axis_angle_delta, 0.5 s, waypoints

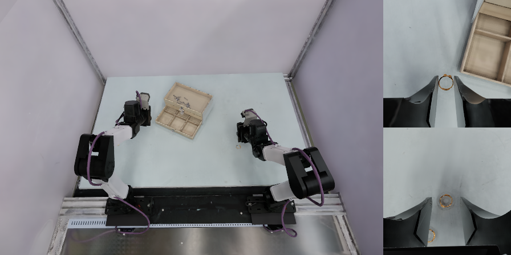R 341 -222 49, 81 20 -55, 24 -97 1, 39. L 425 253 76, 79 -16 -59, -20 -98 0, 21. Camera -177 4 972, 51 2 -86, -1 -100 -3

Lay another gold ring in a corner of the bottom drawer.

right position: 0.2 0.0 0.2; rotation: 0.62 -0.74 -0.26 0.6; gripper: 4.0
left position: 4.2 -8.9 -0.4; rotation: 0.05 0.20 -0.98 16.7; gripper: 0.0
